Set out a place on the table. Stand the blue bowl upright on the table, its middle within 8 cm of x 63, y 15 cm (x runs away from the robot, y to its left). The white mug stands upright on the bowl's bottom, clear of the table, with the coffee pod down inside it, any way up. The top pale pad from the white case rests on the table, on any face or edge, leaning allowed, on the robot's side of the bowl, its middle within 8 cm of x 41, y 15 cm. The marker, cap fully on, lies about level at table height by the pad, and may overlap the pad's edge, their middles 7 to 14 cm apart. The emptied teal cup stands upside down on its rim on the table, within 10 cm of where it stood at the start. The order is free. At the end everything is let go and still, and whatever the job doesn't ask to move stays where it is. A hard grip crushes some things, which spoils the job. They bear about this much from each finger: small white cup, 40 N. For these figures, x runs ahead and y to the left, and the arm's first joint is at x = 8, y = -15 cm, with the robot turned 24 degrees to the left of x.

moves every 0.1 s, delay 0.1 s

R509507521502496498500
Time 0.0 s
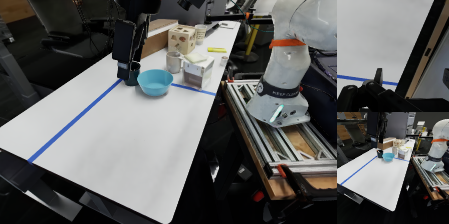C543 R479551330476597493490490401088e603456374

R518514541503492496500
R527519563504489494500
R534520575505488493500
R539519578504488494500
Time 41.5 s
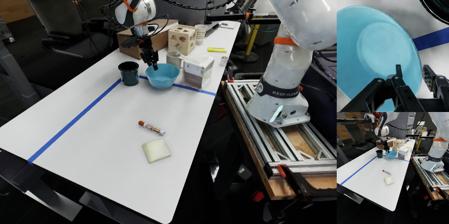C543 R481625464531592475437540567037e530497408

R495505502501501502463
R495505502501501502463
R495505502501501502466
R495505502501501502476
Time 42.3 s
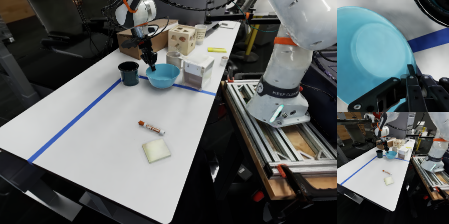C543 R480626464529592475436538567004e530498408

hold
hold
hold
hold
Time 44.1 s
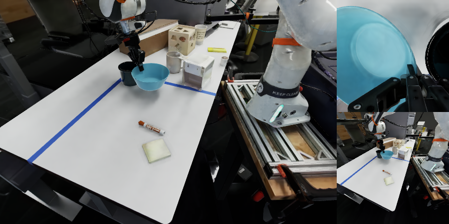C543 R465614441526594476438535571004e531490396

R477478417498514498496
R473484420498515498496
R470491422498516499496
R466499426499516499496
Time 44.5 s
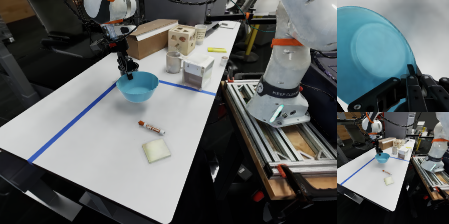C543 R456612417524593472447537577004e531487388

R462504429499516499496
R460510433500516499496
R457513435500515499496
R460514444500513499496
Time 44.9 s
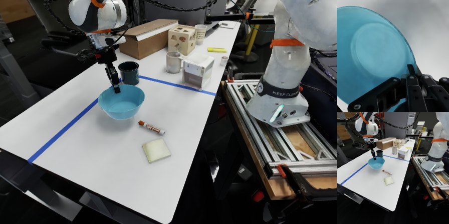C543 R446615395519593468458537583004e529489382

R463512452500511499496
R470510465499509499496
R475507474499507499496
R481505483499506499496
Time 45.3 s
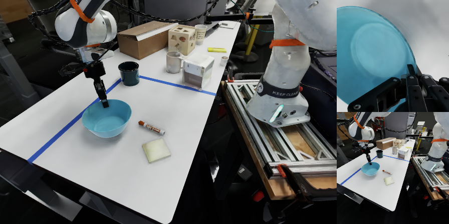C543 R437621381517593467465537586004e525496378

R485503488499505499496
R489502492499504499496
R492501493499503500496
R493500494499503500496
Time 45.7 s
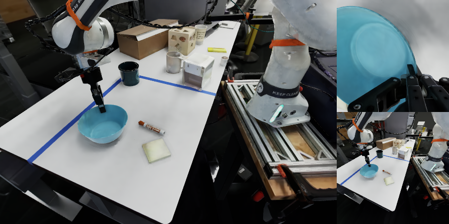C543 R435625379517593467467537587004e523499377

R494499494499503500496
R494498494499503500496
R495499494
R495500494
R495500495
R495500495
R495500495
R495500495
R495500495
R495500495
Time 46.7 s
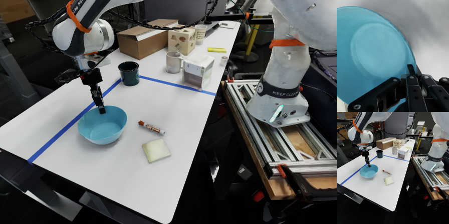C543 R434626379516593467468537587004e522500377

R496500496
R497500498
hold
hold
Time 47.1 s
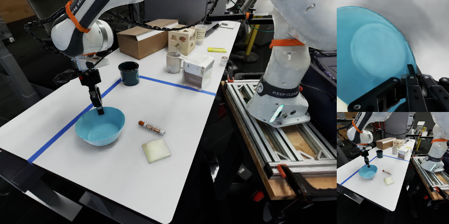C543 R433626377515593466470537588004e522501378

hold
hold
hold
R501500501500499499533
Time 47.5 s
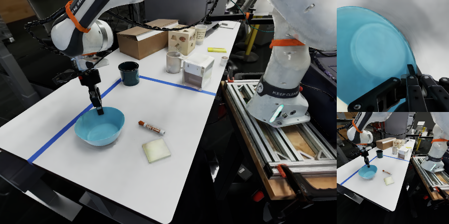C543 R433626377515593465470538588004e522501378

R501500501500499499533
R501500501500499499531
R502498501500500499522
R501494501500500500513
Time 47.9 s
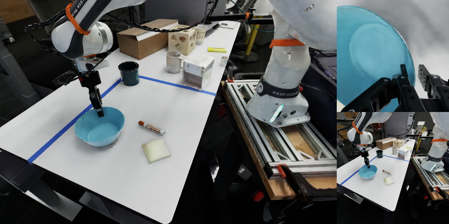C543 R433628377516593466470538588028e521502378

R501493501
R502493501
R503494500
R504495500
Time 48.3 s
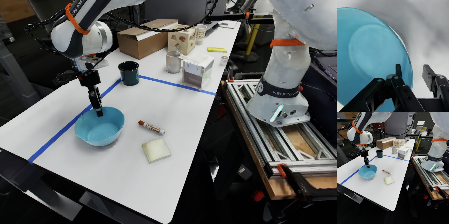C543 R432627378515593466470537588037e521502378

R505496499
R505496500
R506498500
R505499500
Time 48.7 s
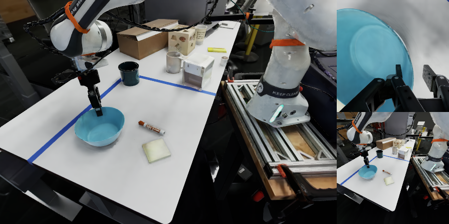C543 R432626377515593466470538588037e521501378

R503485507
R499470514501499500500
R500453533504499504500
R501441548506499507500
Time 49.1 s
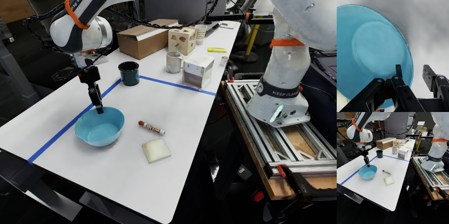C543 R432622380516593466469537588037e523499379

R511444563510497511500
R521453572512496514500
R531469577516494518500
R537482578518492520500
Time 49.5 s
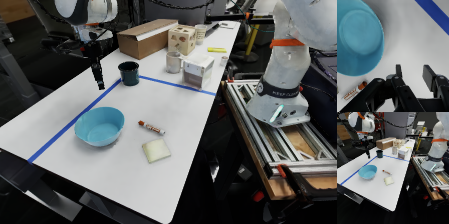C543 R434606399507597477466524591037e531487381

R544491576520491519500
R547495575521490519500
R549494573522490517500
R550493573522489516500
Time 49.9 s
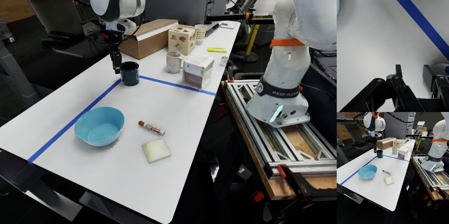C543 R445603424490599496458500591037e541476384

R552491571523489513500
R552489571523488511500
R555487570523488508500
R557485569524487505500
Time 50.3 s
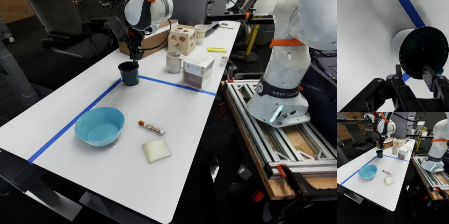C543 R460602447478596516452475584037e549470386

R561484566523487500507
R564482562523487496507
R567482554521487491511
R568482547520487488506
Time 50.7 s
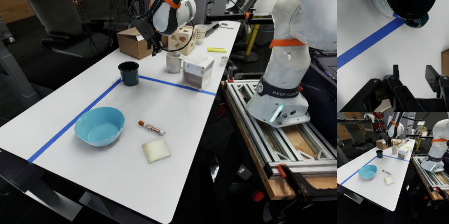C543 R481600467477591534443459571045e554467387

R571485539517488484510
R573487536515489481505
R575492534513490479500
R577495534511491477500
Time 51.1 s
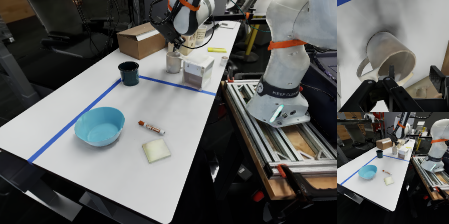C543 R505599477489589543430462561056e556465383

R578500532508493477500
R579502530506494477500
R580505529503496478500
R580507528502496479500
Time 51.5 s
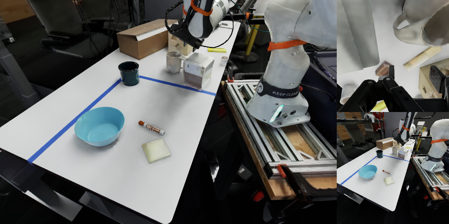C543 R531603482506589545421477557056e553467381

R582509530501497481500
R582511530501497483500
R579513530501497486500
R576513531502496489500
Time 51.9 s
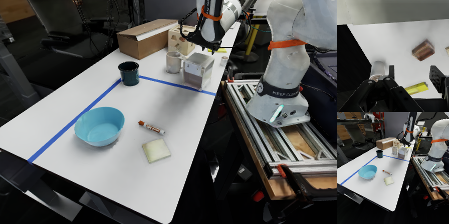C543 R557609485523588542419494558056e549470386

R565511530503496492500
R555509529503495494500
R531503525504495496500
R513498522504495497500
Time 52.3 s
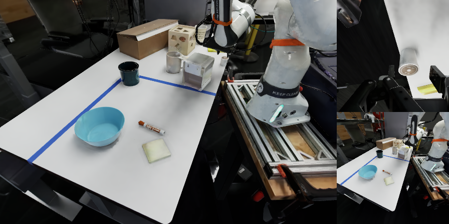C543 R579614489530587540420500560056e546474396

R500494520504495498500
R494493519504494498500
R495492520504494499500
R496491520505495499500
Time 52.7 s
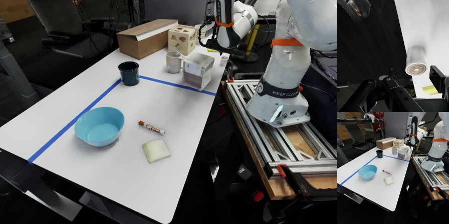C543 R581616489530587540419501559056e546475399

R498492518504496499500
R500494514503497498500
R501496509
R501498504
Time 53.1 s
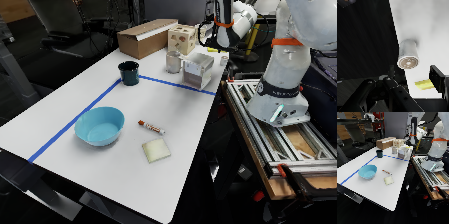C543 R580614493529585544417500556056e544476400

hold
hold
hold
hold
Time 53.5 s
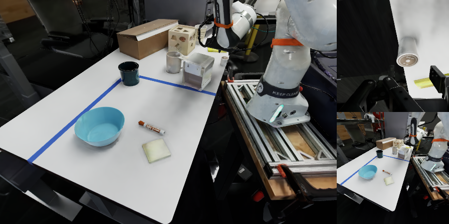C543 R580614494530584544417501555056e543477400

hold
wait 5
R501503500
R502507503
R505515508
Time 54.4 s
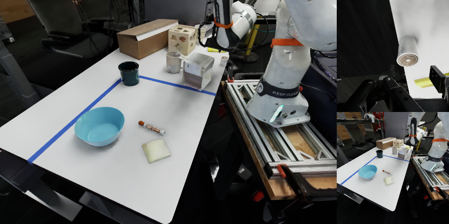C543 R581614494530584545417500555056e543477401

R507522512
R509526517
R509526518
R507524517
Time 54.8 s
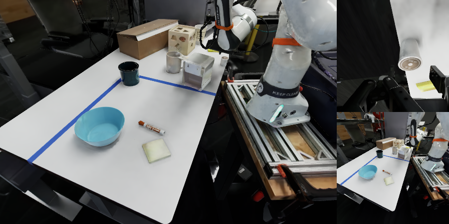C543 R582618496529585544417499556056e543480406

R505522514
R503520512
R502518510
R502517509
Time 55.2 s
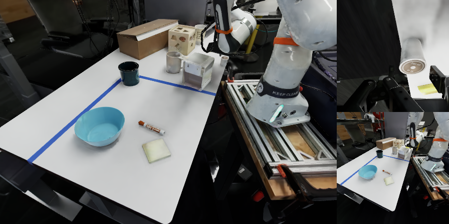C543 R584622499529585544417500556056e542484412

R501514507
R501515507
R501515506
R500514505
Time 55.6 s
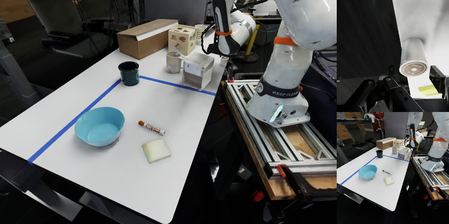C543 R585624501530585545417500555056e541486414

R500513505
R499512504
R499511503
R499510502
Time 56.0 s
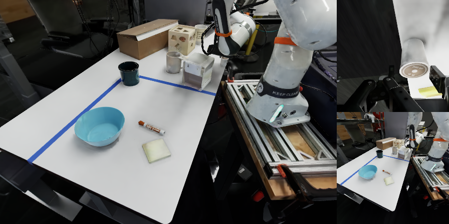C543 R586625501530584545416500555056e541488415

R499510502500501501460
R498509502500501501460
R498509502499501501460
R499508502500501501460
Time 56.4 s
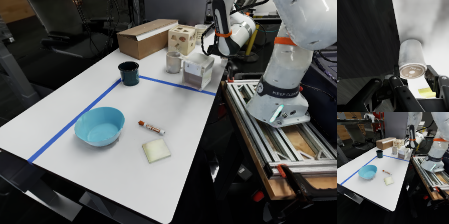C543 R586625502530584545416500555041e541488416

R499508501499501500462
R499508499499501500462
R499508498499500500462
R498508498
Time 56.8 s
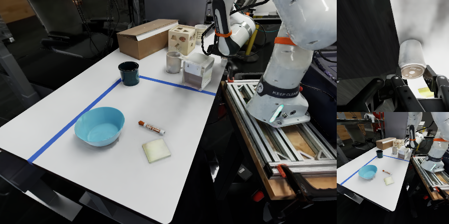C543 R586626503529584545417499556038e541488416

R498508498
R498508498
R498508498
R498508498
R498508498
R498508498
R498508498
R498508498
R498508498
R498508498
R498508498
R498508498
R498508497
R498508497
R498508497
R498508497
R492494494500499500490
R486481490502498501490
R470464482505495503490
R457448473507493505490
R444443465508493507490
R437445458507493509490
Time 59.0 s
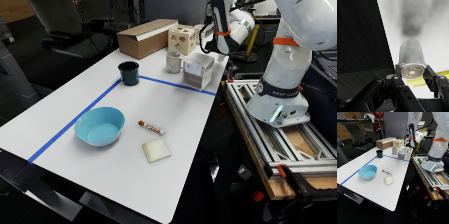C543 R578617503526581552414495550038e539485407

R432454457505493508490
R432461459504493507490
R432470464501494505490
R431475469499495504490
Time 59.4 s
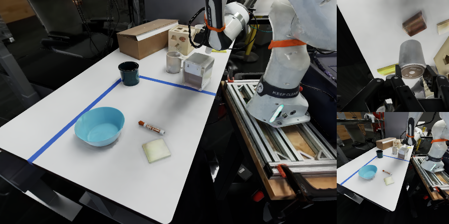C543 R556602495514577563410483541038e539478383

R430480473496496503490
R428481478494497502490
R425483481490499502490
R423484483486499501490
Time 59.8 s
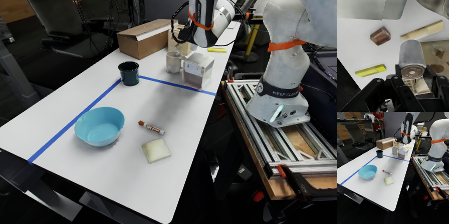C543 R533595489509576564408481535038e542476368

R430491485479499500490
R438497486472499499490
R457507488467496499490
R471512491465494500490
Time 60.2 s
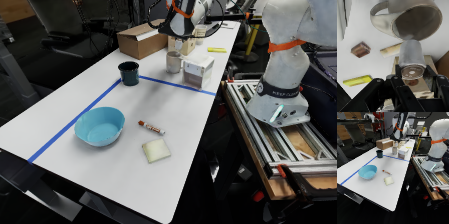C543 R513593486511584552407490536038e546473369

R484513493468492503490
R490511491471491505490
R492505488479493505490
R492501485486495504490
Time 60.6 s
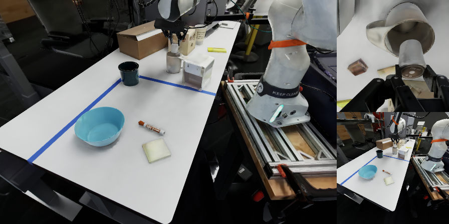C543 R509599488509595529406499533038e550469386

R492498483491496502490
R493498481493497501490
R495499483494498501490
R498498485494498501490
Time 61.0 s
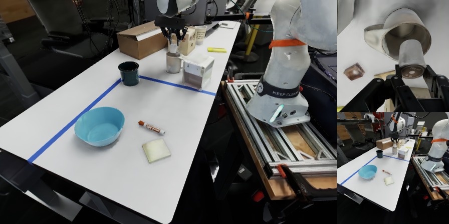C543 R508599487507597525405499531038e552468390

R499497488495498501490
R500497492496499501490
R500498495
R501499498
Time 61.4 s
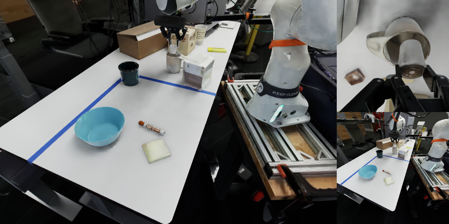C543 R507599484506598520404500529038e554467390

R501501500
R502502501
R502502501
R502502501
R502502501
R502502501
R501502502
